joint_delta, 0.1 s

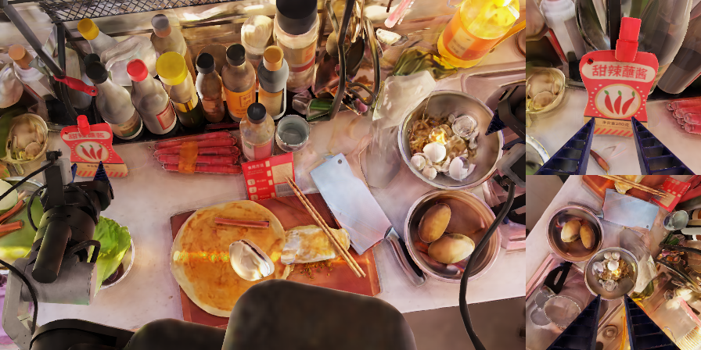R joints -117 -79 101 -80 -124 83 144, 424 -278 323, -5 19 -98, 50 85 14, 32. L joints 32 18 13 -131 16 41 76, 313 403 90, 80 20 -57, 26 -97 2, 48. Camera 137 27 1096, 21 4 -98, 18 -98 0

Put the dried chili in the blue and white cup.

R500500500500500500500501 L447492509478472636434473
